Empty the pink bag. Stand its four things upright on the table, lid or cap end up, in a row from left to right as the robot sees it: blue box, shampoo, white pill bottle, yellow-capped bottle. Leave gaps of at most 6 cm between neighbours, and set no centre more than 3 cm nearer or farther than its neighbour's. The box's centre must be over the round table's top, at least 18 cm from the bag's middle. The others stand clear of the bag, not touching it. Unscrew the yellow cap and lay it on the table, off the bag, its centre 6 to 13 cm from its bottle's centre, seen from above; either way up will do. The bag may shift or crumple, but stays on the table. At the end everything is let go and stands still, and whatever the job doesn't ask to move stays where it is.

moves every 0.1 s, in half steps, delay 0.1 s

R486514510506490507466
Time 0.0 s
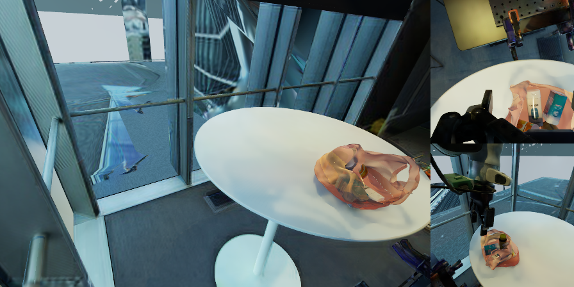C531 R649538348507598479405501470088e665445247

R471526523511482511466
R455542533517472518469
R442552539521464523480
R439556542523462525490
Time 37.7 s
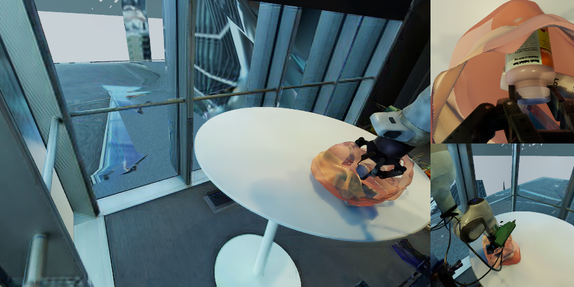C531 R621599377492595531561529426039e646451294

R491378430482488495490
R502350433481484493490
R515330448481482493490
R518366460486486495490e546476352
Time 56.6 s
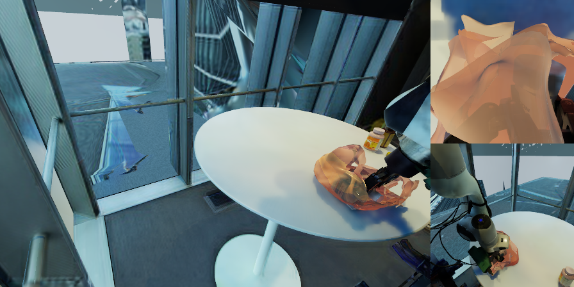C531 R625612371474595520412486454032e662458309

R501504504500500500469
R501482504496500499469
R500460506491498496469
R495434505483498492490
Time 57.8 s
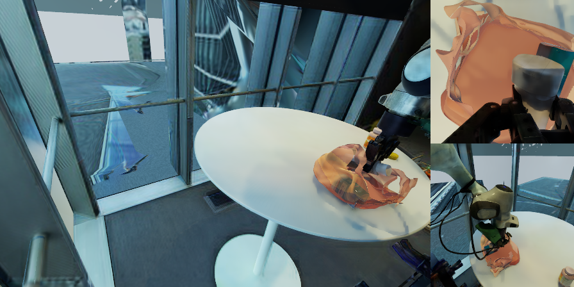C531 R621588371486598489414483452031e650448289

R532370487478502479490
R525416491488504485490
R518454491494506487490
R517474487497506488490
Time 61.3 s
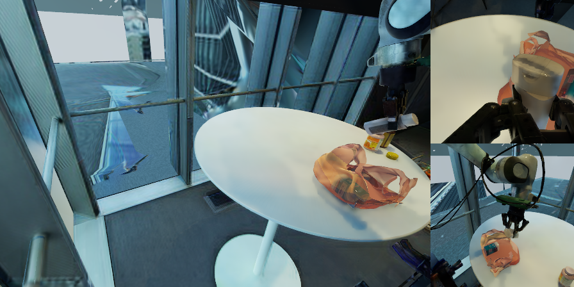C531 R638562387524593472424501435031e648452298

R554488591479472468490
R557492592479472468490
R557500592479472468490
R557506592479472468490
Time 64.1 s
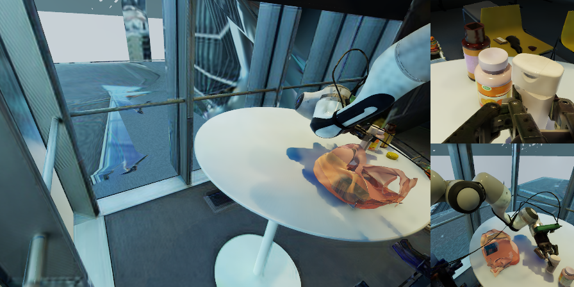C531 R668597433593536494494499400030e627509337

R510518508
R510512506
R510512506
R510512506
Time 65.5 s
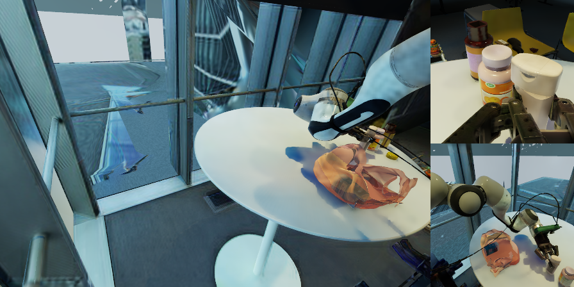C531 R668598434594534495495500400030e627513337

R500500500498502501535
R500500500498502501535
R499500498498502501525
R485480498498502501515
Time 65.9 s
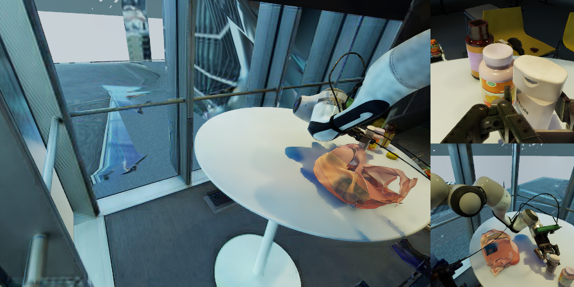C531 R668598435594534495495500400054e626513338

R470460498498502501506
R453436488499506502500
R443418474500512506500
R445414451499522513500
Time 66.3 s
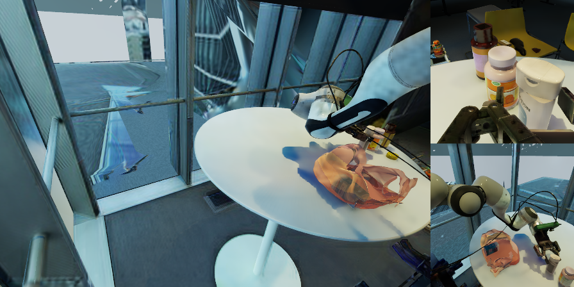C531 R664595436594534496495502400064e625513337

R452414432500530521500
R461420419501534525500
R468426413502538529500
R470432405502540529500
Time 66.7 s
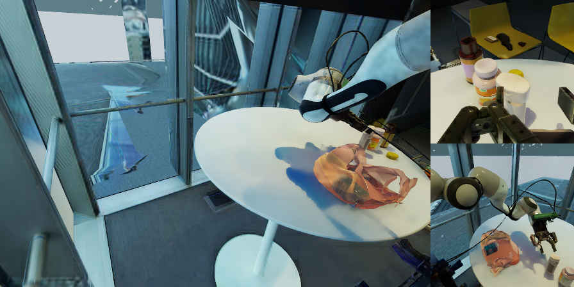C531 R657584430590541486483503401064e624506335

R469440396504540530500
R468448391504542530500
R467452387504542530500
R463458382504542530482
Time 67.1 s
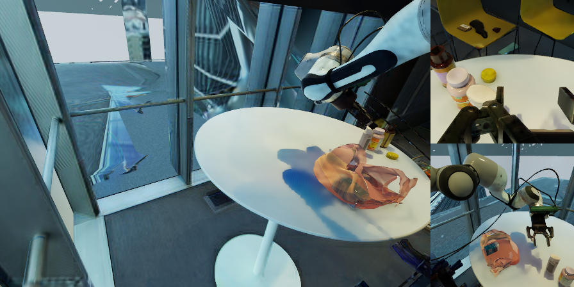C531 R652576421580553472466503406064e626496333

R460464378504542530482
R459472374504542530485
R459476372504540528495
R461480372506540528500
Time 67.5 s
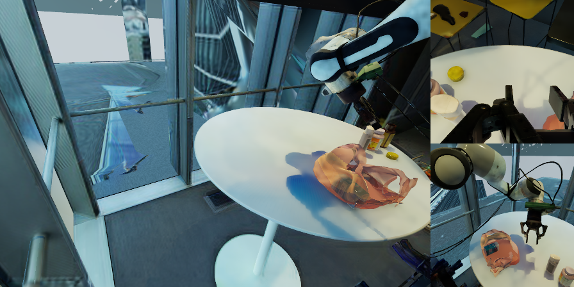C531 R646572408565564460448500414046e630485329

R459484372506538528500
R459486374508538529500
R457488375508538529500
R457486375508538529500
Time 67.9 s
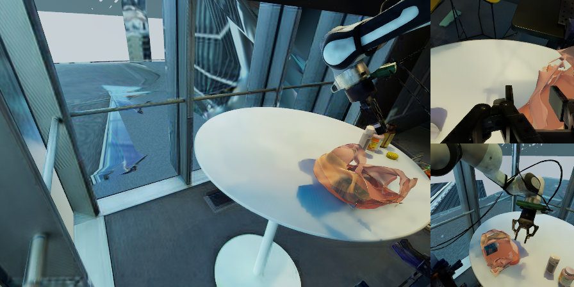C531 R640571395549573451434494425046e634475322

R457486375507538527500
R457486373509538526500
R457486373509538526500
R456498379510540528500
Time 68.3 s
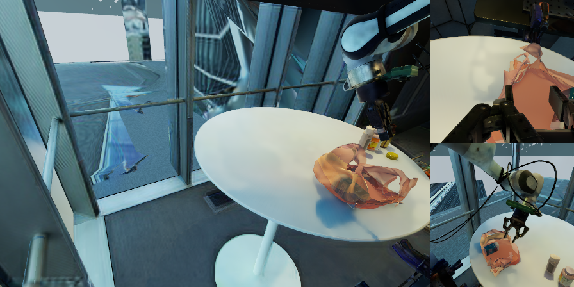C531 R634571382530579447423487438046e640464314

R457510383510544530500
R461536405510544530500
R467556424509544531500
R470570444508542529500
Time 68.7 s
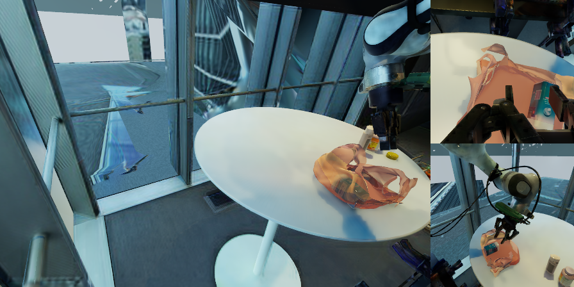C531 R628575371507585447415478453046e644457306

R470578459506538528500
R464572468501528525519
R462560473498518523519
R459550480497508519515
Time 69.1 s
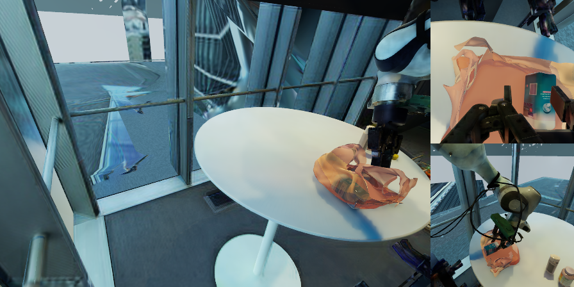C531 R625587367488586450411468468054e647457306

R467532484498504515505
R467524486497502513500
R470518488497500513500
R472514489497500513500
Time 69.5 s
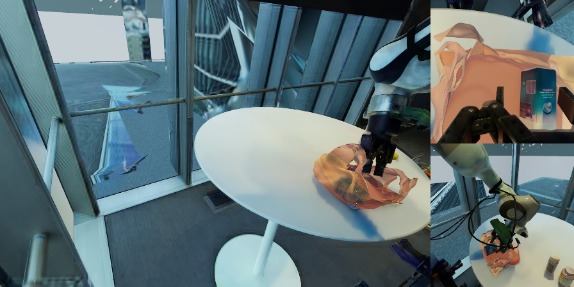C531 R621593367482584449412463471064e646459309

R475514490497500513500
R475512492497500513500
R475512492497500513500
R476510494497500511500
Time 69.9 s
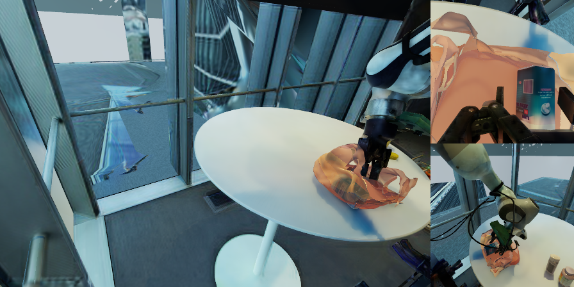C531 R619596366479583449413460471064e646460311

R476510494497500511500
R480506495498500509500
R482502497498500509500
R486496495498500507500
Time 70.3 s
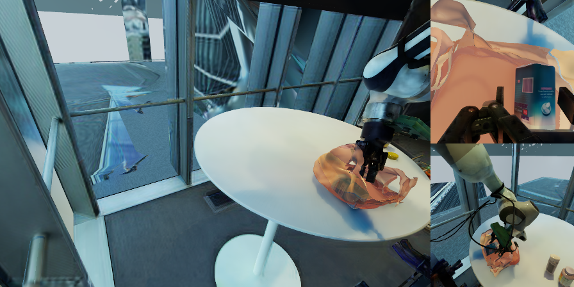C531 R617598366477582448414458472064e646462312

R486494495500500506500
R488492493500500506500
R488492493500500506500
R490492492
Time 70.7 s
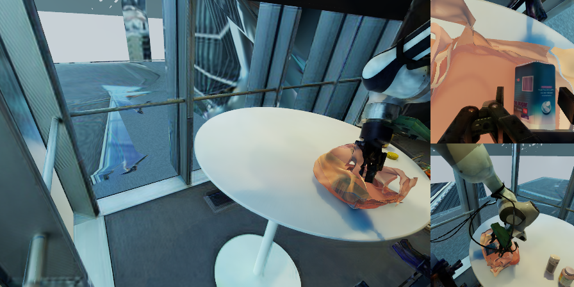C531 R617598366476582448415457471064e646462313

R494494493
R498494494
R500494494
R500496494
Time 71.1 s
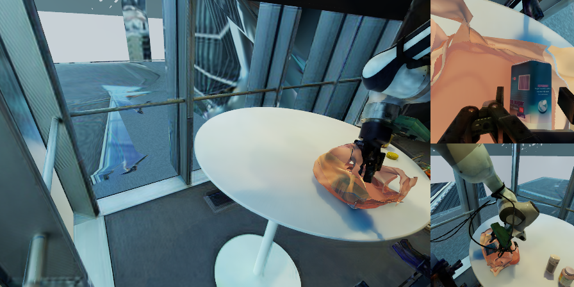C531 R616598366474581448415455472064e646462313

R500496494
R500496494
R502496493
R501496496
R501496498
hold
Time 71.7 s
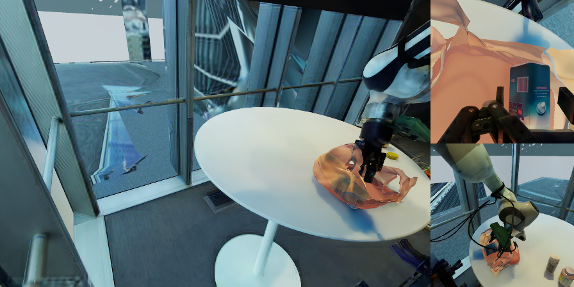C531 R616598365474581448415455472064e647462313

hold
hold
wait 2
R485518500498504501500
R471536500498506501500
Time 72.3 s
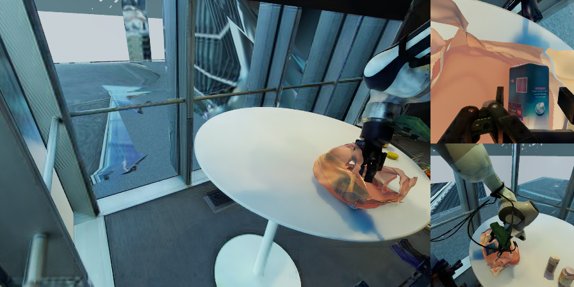C531 R616597365474581448415455472064e647461312

R462554498500506500500
R458572499
R470570504502502483500
R484562509500500471500
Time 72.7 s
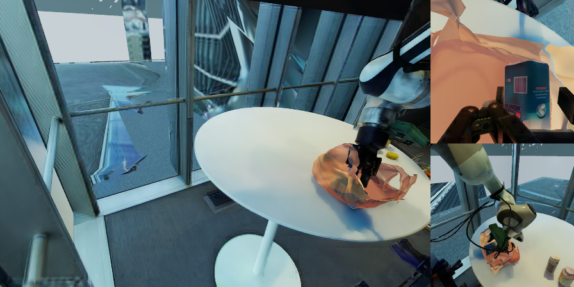C531 R611602364472581448415454474064e645463314

R496548516502498456500
R507536525504496445500
R510526528505496457500
R507520527504498470500
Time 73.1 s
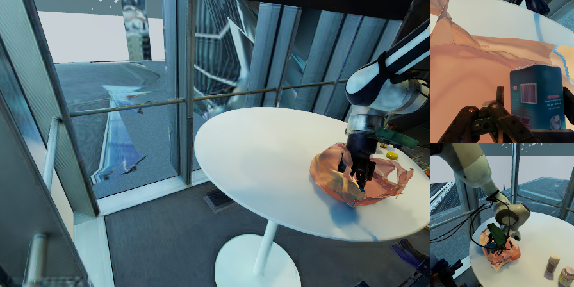C531 R610607363486584447409468473064e641465316

R511518524503500482500
R514518521503500487500
R515518519501500489460
R511518518501500489460
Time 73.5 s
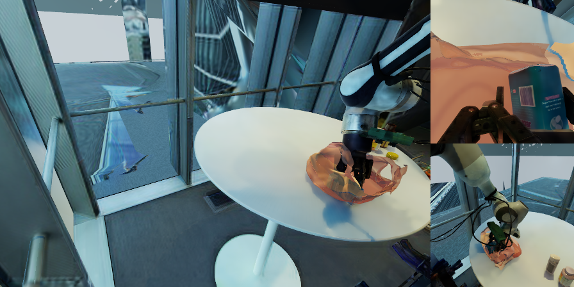C531 R610607364491585448407474473062e638466316

R504516515500498492460
R501512510500498494460
R497506505499498498460
R499504502500500500461
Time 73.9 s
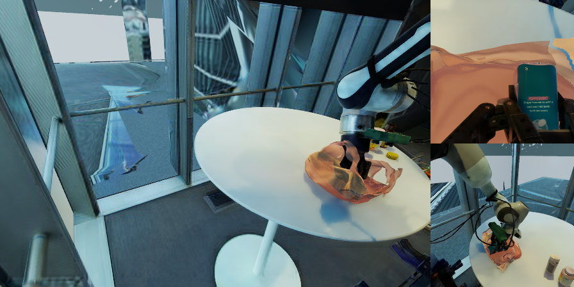C531 R611609366495586448407477472039e637467317

R509484502500500500461
R518464503500500500461
R528438505
R534410503
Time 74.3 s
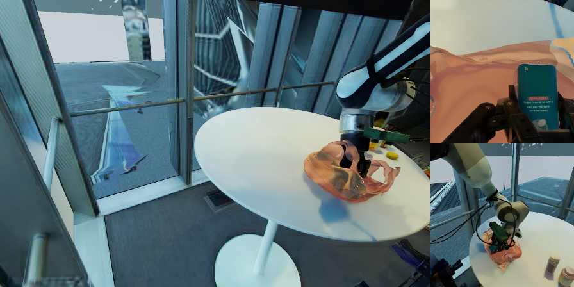C531 R612608367496586449407478472039e637467316

R536382496
R536364488
R538348481
R541342474
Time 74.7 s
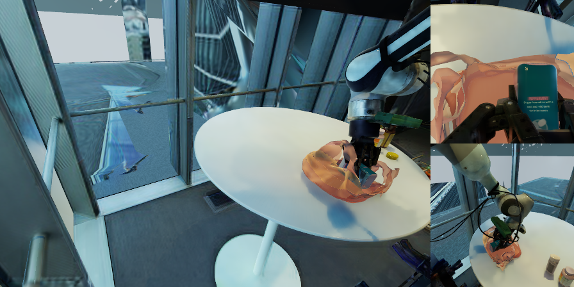C531 R617596369497586448406479472039e640462312

R541340470
R542342466
R533386468
R521428471
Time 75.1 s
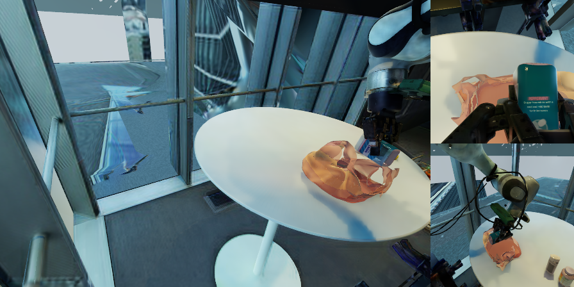C531 R622575369497586449407479471039e644455303

R512466474
R507488473
R506494476
R506494478
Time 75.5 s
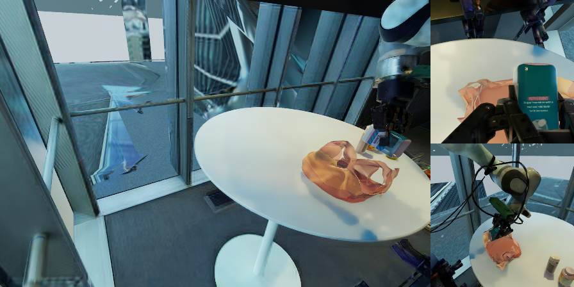C531 R624569368496586449406479472039e646453299

R503490482
R503488487
R500488492
R499492496
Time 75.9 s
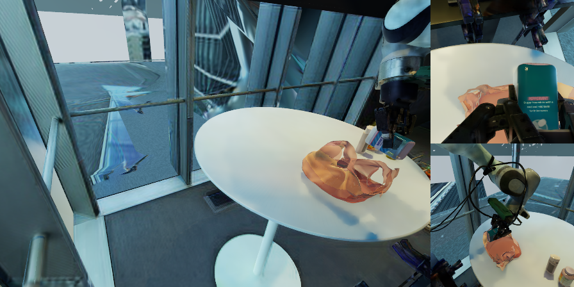C531 R625569365495586448406478472039e647452297

hold
hold
R501506502
R501506504
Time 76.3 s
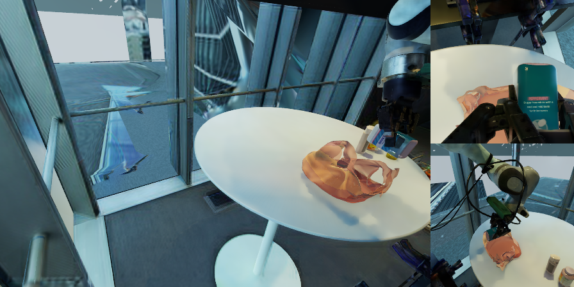C531 R624567365495586449407478472039e648451296

R501506504
R500504506
R499504504
R499504504
R499504504
R500504506
R500502506
R500502506
R500500506
R500500506
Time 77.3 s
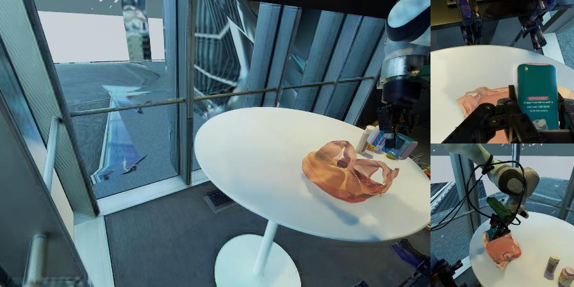C531 R625568364495585448407478472039e648451296

R499500504
hold
hold
hold
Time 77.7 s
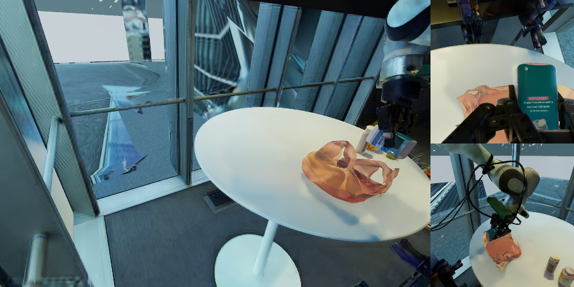C531 R624568365495586449407478472039e648451296

hold
R508500523512496507490
R515500546525490514490
R523500562535484521490
R528496565540482524490
R530492562543482528490
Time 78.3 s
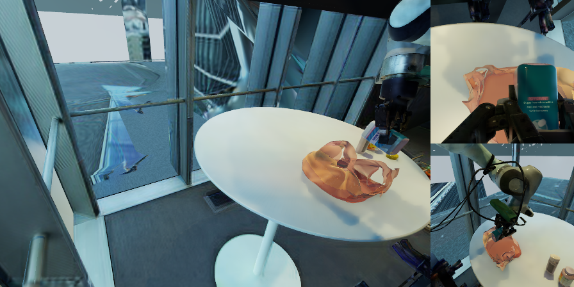C531 R626569374492591459410476463039e648451296

R528490557543482530490
R523490554544482531490
R521492554544482531490
R519494555544482531490
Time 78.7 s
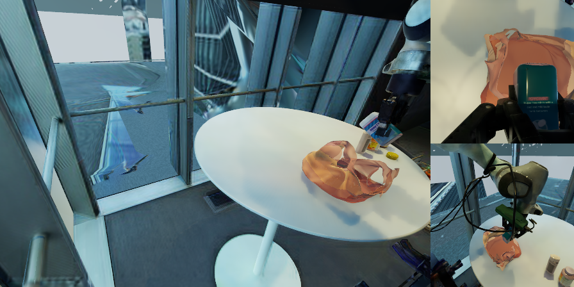C531 R631569386484596479418475448039e651450294

R519498555546482531490
R519500555546482531490
R521504554545482529490
R522508556545482529490
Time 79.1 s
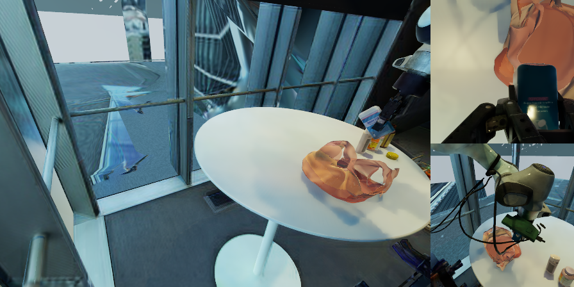C531 R635570398471596499428477435039e654450293

R522512558545482529490
R521520563545480527490
R520526565545480527490
R519534569547484527490
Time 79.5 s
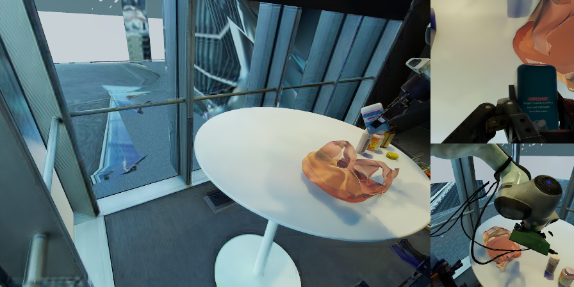C531 R639571407456588516438483423039e656451296

R519538576547488527490
R517548576546500525490
R516558572544512525490
R510566559539526522490
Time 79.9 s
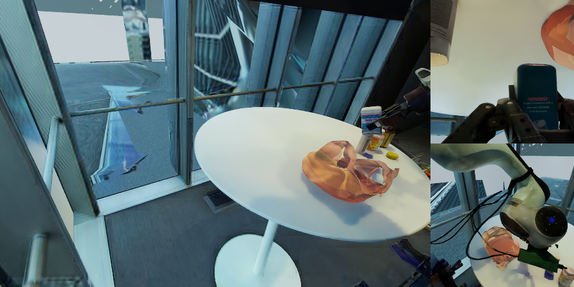C531 R642576416444576533444494418039e659455304

R509572547533536520490
R505572534526544518490
R503570526521548517490
R503570518518548514490
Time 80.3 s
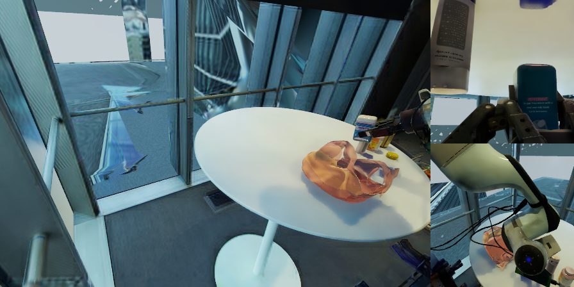C531 R644587423444561555430500429039e661461312

R505568511514544513490
R505550505508532508490
R505544503506520507490
R501532504505514505490e479520520
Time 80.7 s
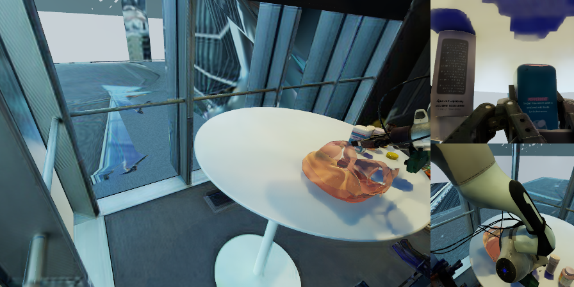C531 R644598424453555569417500444039e661466318

R502528508507512504490e472518520
R502518506505508503490
R497518505504504501490
R495514505
